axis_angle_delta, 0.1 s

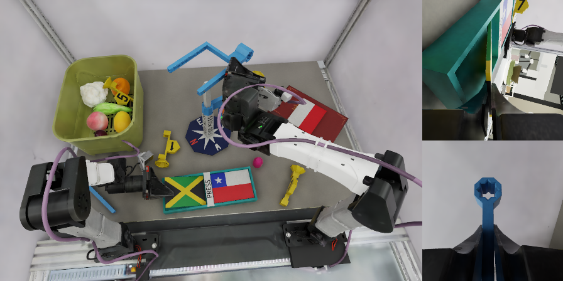R 420 -64 368, 94 -33 -6, -3 7 -100, 14. L 162 165 55, 7 -95 -30, 1 -30 95, 4. Camera -33 32 816, 45 -3 -89, -7 -100 -1

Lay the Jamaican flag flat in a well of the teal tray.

right gripper: 0.0
left position: 0.0 -0.1 0.0; rotation: -0.57 -0.73 -0.38 0.6; gripper: 0.0
